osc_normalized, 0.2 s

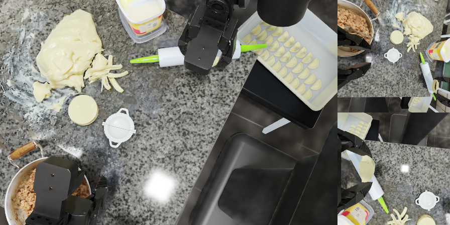R 318 -220 101, -3 14 -99, 99 11 -2, 70. L 398 137 143, 11 -44 -89, -97 -23 0, 35. Camera 271 44 752, 9 -17 -98, -89 -46 0

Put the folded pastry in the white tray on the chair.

[-0.088, -0.172, -0.004, -0.008, 0.004, -0.049, -0.41, 0.000, 0.000, 0.000, 0.000, 0.000, 0.000, 0.23]
